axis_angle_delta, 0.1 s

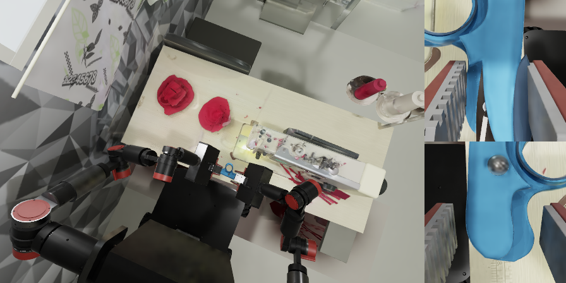R 325 -84 161, 0 50 -87, 100 0 0, 36. L 323 -7 157, 2 -53 -85, -100 -3 0, 24. Camera 313 15 1044, 12 5 -99, 39 -92 0

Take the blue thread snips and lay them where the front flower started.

right position: 0.0 -1.4 1.4; rotation: 0.39 0.29 0.87 0.4
left gripper: 0.0
